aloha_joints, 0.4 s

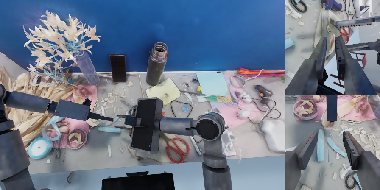R joints 125 -117 -87 -77 20 89 -70, 424 77 150, 24 73 -63, 97 -20 14, 33. L joints -125 -114 74 -89 -31 122 1, 434 115 156, -9 -81 -58, -28 -54 80, 11. Camera 306 22 622, 43 -8 -90, -7 -100 6
[-2.182, -1.995, 1.287, -1.548, -0.534, 2.132, 0.022, 0.12, 2.184, -2.045, -1.515, -1.347, 0.351, 1.547, -1.217, 0.36]

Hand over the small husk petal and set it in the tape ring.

[-2.137, -1.851, 1.490, -1.635, -0.541, 2.123, 0.274, 0.00, 2.184, -2.044, -1.515, -1.347, 0.351, 1.547, -1.217, 0.34]
